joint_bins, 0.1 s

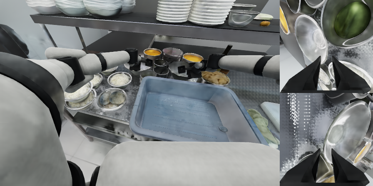R joints -68 46 -72 -74 0 18 -39, 638 -288 93, 47 0 -88, 88 0 47, 31. L joints -64 23 -62 -76 -13 37 -44, 685 85 123, 56 -5 -83, -83 6 -56, 32. Torso joints 630. Base. Camera 64 60 506, 70 0 -72, 1 -100 1

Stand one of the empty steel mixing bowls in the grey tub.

130 126 128 130 127 128 127 91 128 128 128 128 128 128 128 91 128 128 128 128
